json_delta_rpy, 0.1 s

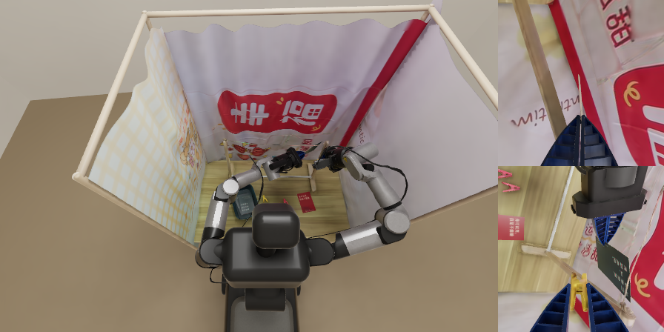R 448 -321 470, 43 21 -88, 83 30 48, 16. L 563 -263 354, 53 -77 -36, 85 47 24, 1. Camera -108 45 1456, 47 1 -88, -1 -100 -2

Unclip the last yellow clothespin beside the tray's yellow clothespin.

{"right": {"position": {"x": -4.9, "y": 1.9, "z": -6.1}, "rotation": {"roll": -0.5, "pitch": 0.1, "yaw": 0.8}, "grip": 0.00}, "left": {"grip": 0.00}}
